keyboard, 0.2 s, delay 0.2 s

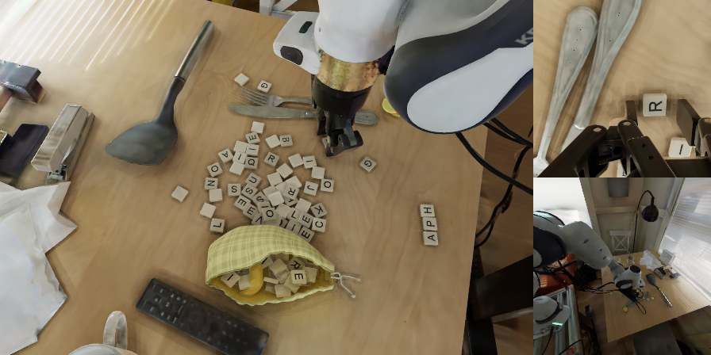R 95 525 335, 0 100 0, 28 0 -96, 39. Camera 539, -1 89 45, 100 1 0

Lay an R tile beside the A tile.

-
